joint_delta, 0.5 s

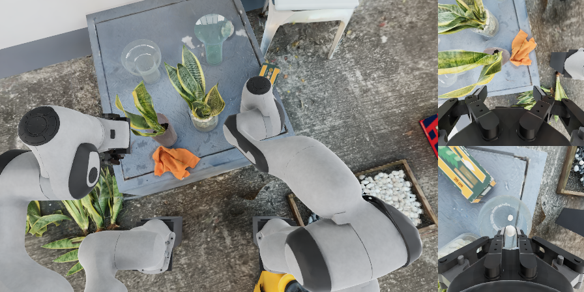R joints 6 -4 10 -140 -1 135 36, 455 -148 488, -1 -2 -100, -90 -43 2, 19. L joints 0 -53 -1 -147 1 106 44, 325 278 721, 20 2 -98, -98 -1 -20, 85. Camera 127 -37 1394, 26 2 -97, -1 -100 -2

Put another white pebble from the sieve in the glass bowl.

R502532501513509527496482
